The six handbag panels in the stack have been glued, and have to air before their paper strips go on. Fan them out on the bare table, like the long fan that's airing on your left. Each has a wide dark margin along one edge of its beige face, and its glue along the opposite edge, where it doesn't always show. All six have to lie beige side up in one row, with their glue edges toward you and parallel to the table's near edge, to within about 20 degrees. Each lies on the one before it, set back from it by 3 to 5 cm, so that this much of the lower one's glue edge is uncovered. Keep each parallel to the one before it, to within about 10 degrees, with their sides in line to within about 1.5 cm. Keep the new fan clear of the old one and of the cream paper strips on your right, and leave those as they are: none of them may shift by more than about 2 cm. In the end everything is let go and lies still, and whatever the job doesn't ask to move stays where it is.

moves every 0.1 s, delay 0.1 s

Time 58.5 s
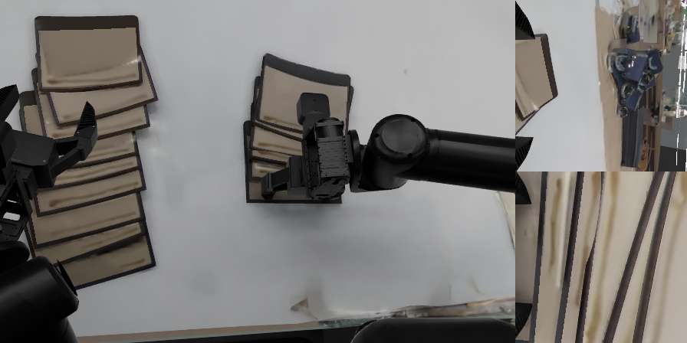C570 R561721310502600496600498504094e638633291 L462668332517529594598497483095e480694216

R500499500
R500493497
R500487498499501501500
R500485500499502502500
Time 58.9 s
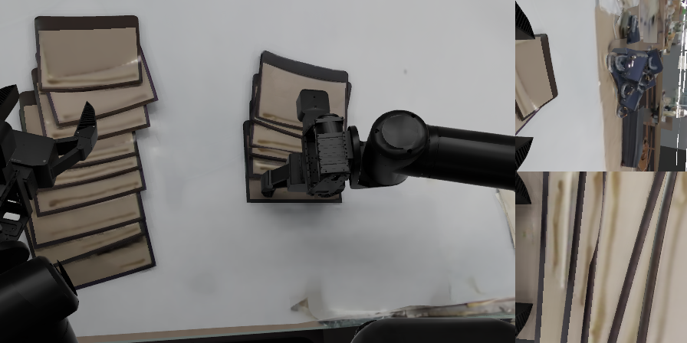C570 R561719310501600495600499503094e637632291 L462668332517529594598497483095e480694216

R500491505499502501500
R501496509498502500500
R500498510
R500498509
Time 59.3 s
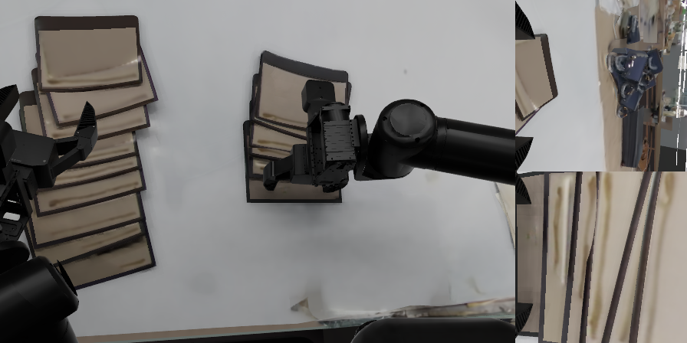C570 R561716313500600493600500501094e638631291 L462668332517529594598497483095e480694216

R500498508499501500500
R500498507
R500498507499501500500
R499499505
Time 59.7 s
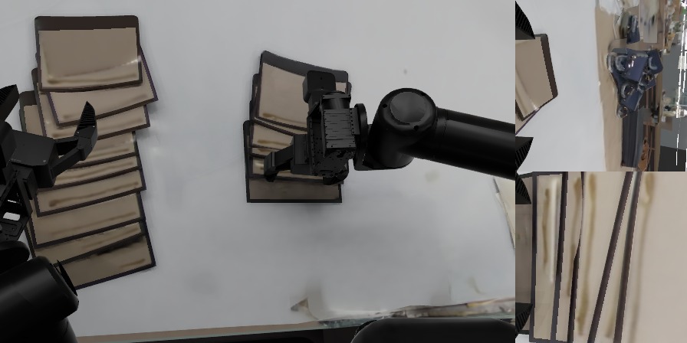C570 R561716315500600492600500500094e636631292 L462668332517529594598497483095e480694216

R500499506
R500499504499501500500
R500499504e499506499
R500499504e499506499
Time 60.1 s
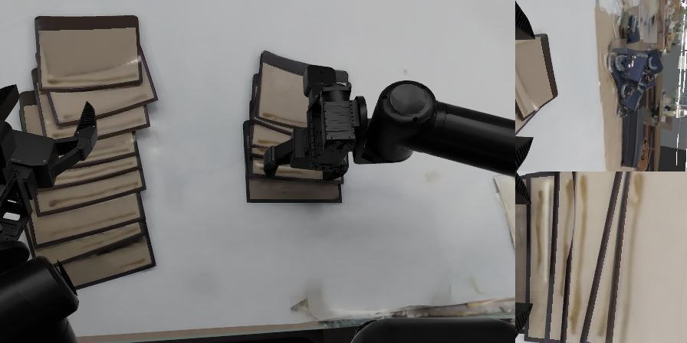C570 R561715318500600491600500498094e635631292 L462668332517529594598497483095e480694216

R499501502
R500500503
R500500503499501500500
R500500503
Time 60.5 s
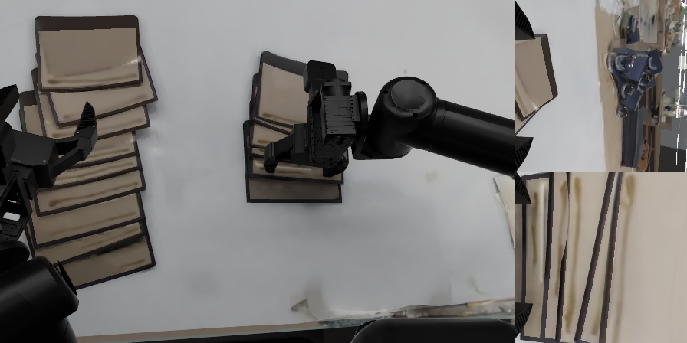C570 R561715319500600490600500498094e635632292 L462668332517529594598497483095e480694216

R500500503
R500500502
R500499503
R499499503499501500500
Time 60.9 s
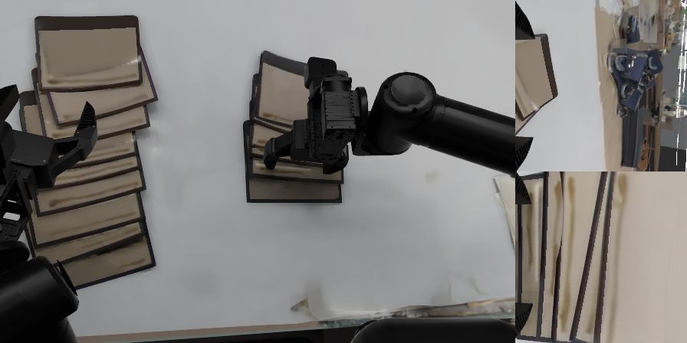C570 R561715320500600490600500497094e634632292 L462668332517529594598497483095e480694216

R499499503
hold
hold
hold
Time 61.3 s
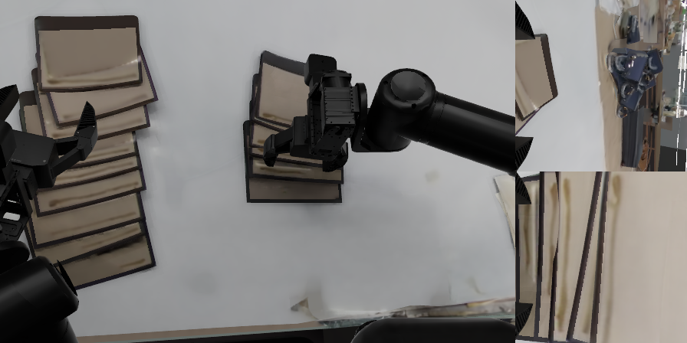C570 R560714321500599489600500496094e633632293 L462668332517529594598497483095e480694216

hold
R501500505500501500500
R501500510500502500500
R502500512500503500500
R501499511500503500500
R501499510
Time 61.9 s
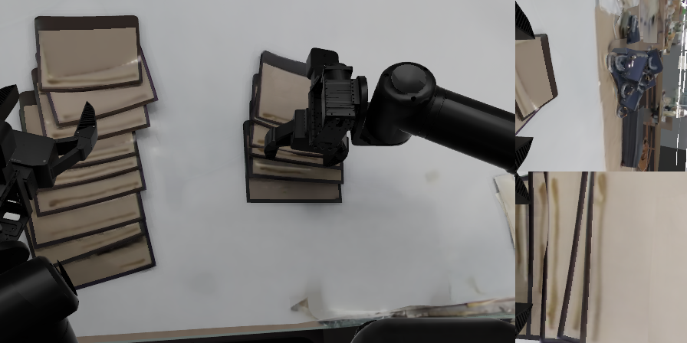C570 R561714325500599489600500493094e632632293 L462668332517529594598497483095e480694216

R501500509500502500500
R501500507e498506499
R501500506500502500500e499507499
R500501505
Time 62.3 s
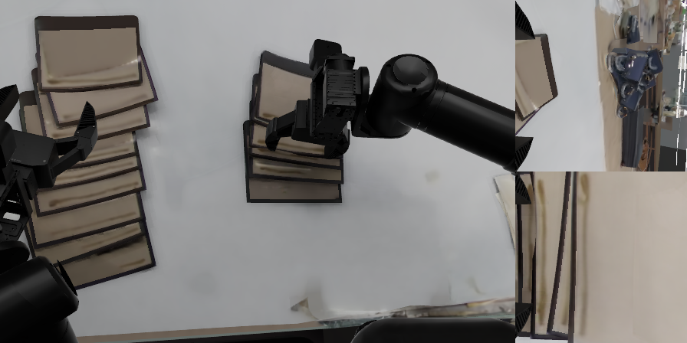C570 R561714328499599489600500491094e631633293 L462668332517529594598497483095e480694216

R501501506500502500500
R501501506
R501501505
R500501504500501500500
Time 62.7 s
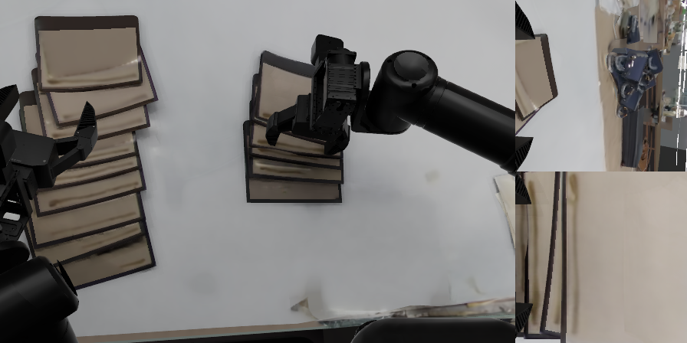C570 R561714331499599490599500489094e630633293 L462668332517529594598497483095e480694216

R500500503
R500500503499502500500
R500501503
R501501504e500507499
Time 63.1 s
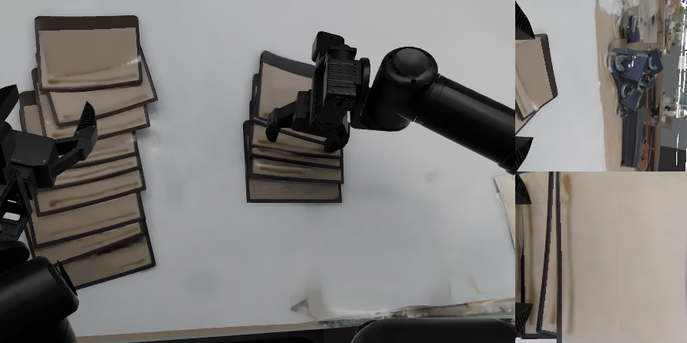C570 R561714332499599489599500487094e629634293 L462668332517529594598497483095e480694216

R501501503e500507499
R500501503500502501500
R500501503
R501501503
